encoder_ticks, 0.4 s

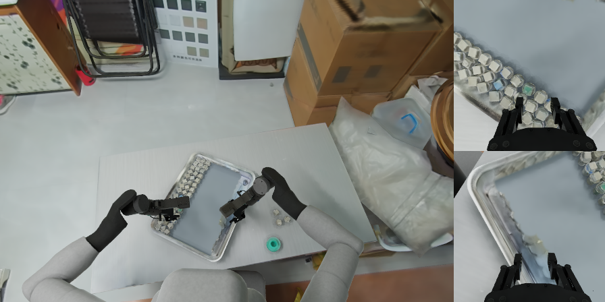R joints 59 34 -79 -80 8 -5 69, 374 -46 105, -23 50 -83, 79 60 15, 37. L joints -30 59 49 -107 -5 37 -53, 395 176 106, 21 -37 -90, -97 -14 -17, 38. Camera 52 -44 1221, 50 1 -87, 2 -100 0
2722,2439,1153,1140,2134,1994,2837,37,1705,2714,2610,832,1993,2464,1443,38

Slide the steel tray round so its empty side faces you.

2816,2373,1068,1323,2137,1744,2880,38,1692,2770,2695,714,2130,2443,1377,38
